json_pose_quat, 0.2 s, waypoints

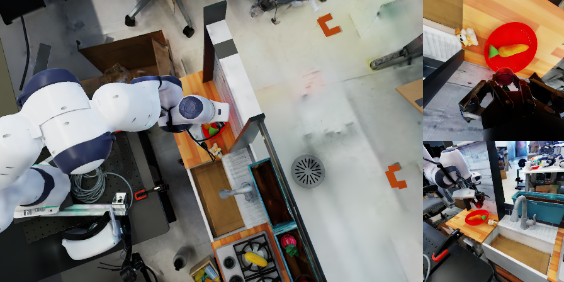R 640 97 217, 28 12 -95, -37 93 0, 50. Camera 534 -187 1388, 5 16 -99, 95 -31 0
{"arm": {"position": [0.640, 0.097, 0.217], "rotation": [0.151, -0.187, 0.970, 0.031], "gripper": 0.050}}

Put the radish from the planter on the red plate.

{"arm": {"position": [0.641, 0.097, 0.210], "rotation": [0.151, -0.187, 0.970, 0.029], "gripper": 0.010}}
